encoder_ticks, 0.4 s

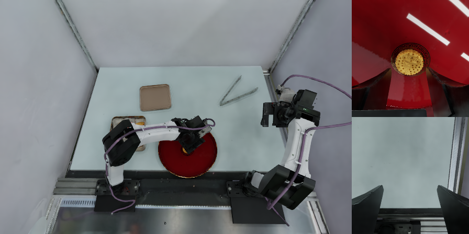R joints -28 69 67 -57 -15 -23, 254 -399 201, 56 0 -83, 1 -100 0, 85. L joints -60 109 74 -36 -1 -4, 201 -26 43, 19 -26 -95, -82 -57 0, 56. Camera -169 6 959, 51 3 -86, 2 -100 -2
1734,2832,2811,1398,1874,1786,85,1367,3293,2893,1636,2031,2006,56

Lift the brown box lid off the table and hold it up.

1734,2832,2811,1398,1874,1786,85,1469,3176,2864,1624,1991,2007,54
